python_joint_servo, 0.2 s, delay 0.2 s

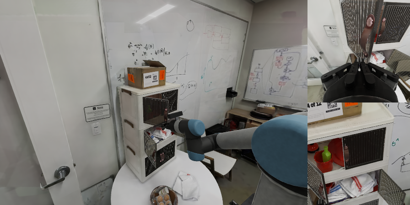R joints -189 -89 127 -195 -79 -4, 600 94 612, 92 5 -38, 6 -100 0, 1. Camera -17 497 1009, 84 -45 -31, -47 -88 -1
arm.servo_j([-3.290, -1.558, 2.211, -3.399, -1.378, -0.076])
arm.gripper.move(0.001)

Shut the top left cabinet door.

arm.servo_j([-3.367, -1.507, 2.158, -3.387, -1.282, -0.119])
arm.gripper.move(0.000)
